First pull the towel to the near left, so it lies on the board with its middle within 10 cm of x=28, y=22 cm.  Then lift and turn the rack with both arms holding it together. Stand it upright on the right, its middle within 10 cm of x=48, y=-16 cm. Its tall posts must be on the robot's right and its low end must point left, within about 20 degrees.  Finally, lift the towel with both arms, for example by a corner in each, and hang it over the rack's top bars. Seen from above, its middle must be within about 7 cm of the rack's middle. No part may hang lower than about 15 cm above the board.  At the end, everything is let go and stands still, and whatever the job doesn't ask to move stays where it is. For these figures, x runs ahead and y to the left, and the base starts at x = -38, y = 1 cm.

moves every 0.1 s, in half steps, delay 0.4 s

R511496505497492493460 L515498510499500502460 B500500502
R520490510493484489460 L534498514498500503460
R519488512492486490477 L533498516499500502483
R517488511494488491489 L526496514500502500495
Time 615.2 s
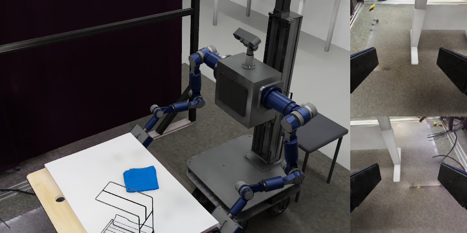C535 R426891718436565459447501585087e535843793 L534894556438568460445499583087e646843623 E500534

R537474509494482487495 L532482532504508500500
R553456510493476481500 L537466550507514500500
R565442506498476480500 L527448565514518497500
R571432500502478482500 L515438573519522493500
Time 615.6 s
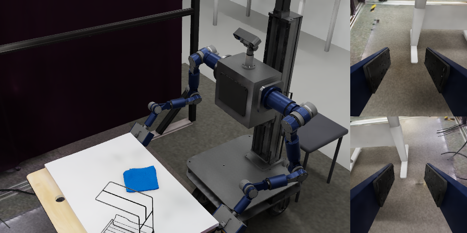C535 R432890719447568449439512579042e530841802 L539893559437566460444497583048e652842625 E500534

R568422494502482485500 L504434576519526488500
R570418487505484484500 L492430576520526487500
R565418484508484488500 L482430574521524485500
R558418483508486491500 L475428569518522483500
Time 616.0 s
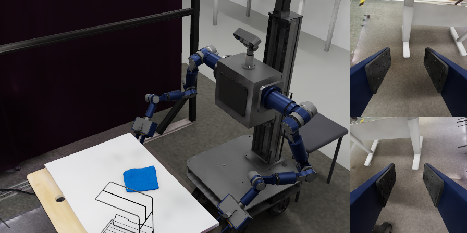C535 R449876720471574440429526566040e521836812 L544881575434572478457487589047e658840617 E500534

R558414480507488493500 L469428568516520482500
R557412474507488493500 L460428570514518483500
R554410471507488493500 L456432565510516480500
R551408468504490493500 L453436567510512478500
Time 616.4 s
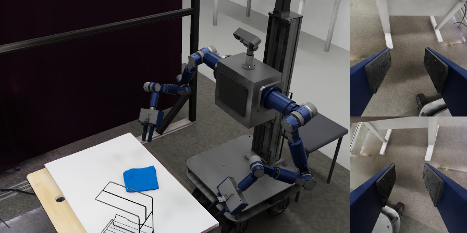C535 R461861717484579441426530560040e511832812 L541868591440580500469477592047e648838605 E500534

R551410468504490493500 L449436565502508475500
R550412466504490493500 L446438563496506476500
R549412460506492494500 L441440562493502477500
R547408456505494496500 L438436556487500475500
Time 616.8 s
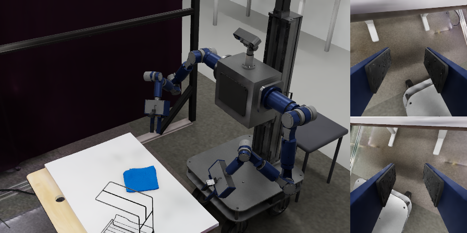C535 R476840712497584446424533556040e495826798 L530852608457589515475472593047e616831597 E500534

R550412458506498499500 L442432551485504479500
R546412458508500503500 L443426544485506483500
R527450472 L469456523491502492500
R506484490 L492486502
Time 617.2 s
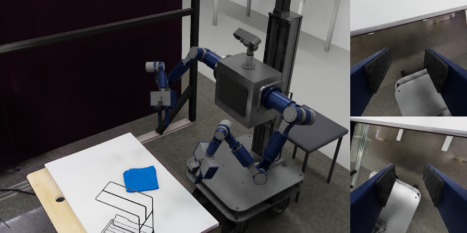C535 R488822704503587451423533554040e483816777 L518839622475596510472483595047e587816602 E500534

L503504492
R498498496 L502504494
R498498496 L502504494
L503504492
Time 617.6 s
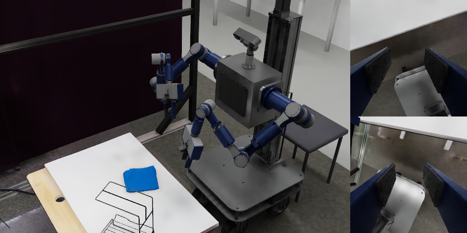C535 R493813700503589454422531554040e479808763 L512830629480598506475488596047e574805607 E500534

L502504497
hold
hold
hold
B505501500
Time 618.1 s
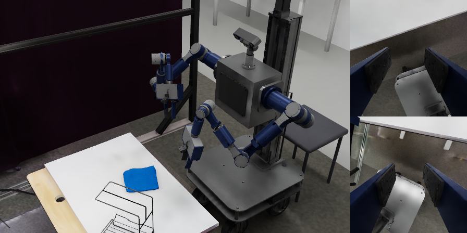C535 R493813700503589454422531554040e479808763 L512831628480598506474489596047e574805607 E500534

B510502500
B515502500
B518503500
B518503500
B518504500
B518504500
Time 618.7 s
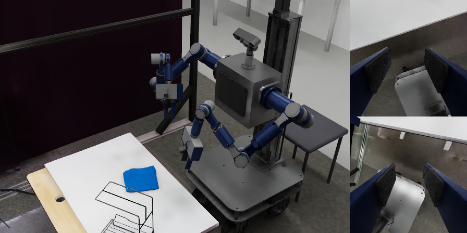C535 R491813698503588453422531554040e477808762 L510831627480598506474489596047e573805605 E500534

B518504500
B519504500
B519504500
B519504500
